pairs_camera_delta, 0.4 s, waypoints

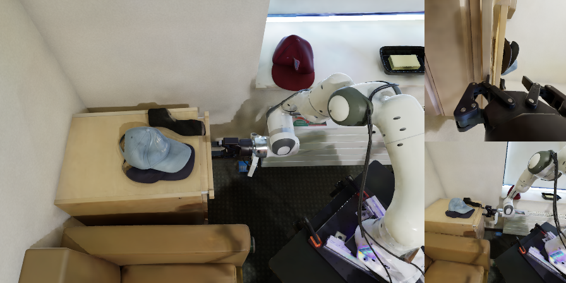R -4 32 1329, -100 5 -4, 1 -44 -90, 88. Camera 1196, 0 -46 -89

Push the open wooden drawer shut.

position x=-21 y=-4 z=+6 rotation rx=-1.4 ry=+0.8 rz=-0.4 grip=-1
